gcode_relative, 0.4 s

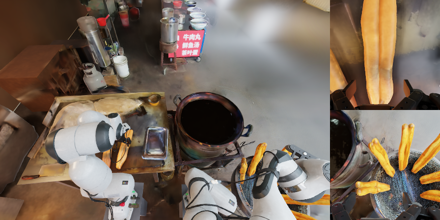R 135 -647 367, 35 -21 -91, -60 -80 -4, 89. L 338 329 84, -17 1 -99, -6 -100 0, 90. Camera -120 -38 1156, 62 2 -78, 4 -100 0

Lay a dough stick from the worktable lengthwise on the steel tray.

T1 G91 G1 X-37.8 Y-25.4 Z-10.4 A0.2 B1.0 C-4.4 S89.1
T2 G91 G1 X0.4 Y0.0 Z0.8 A0.0 B-0.1 C0.1 S89.6
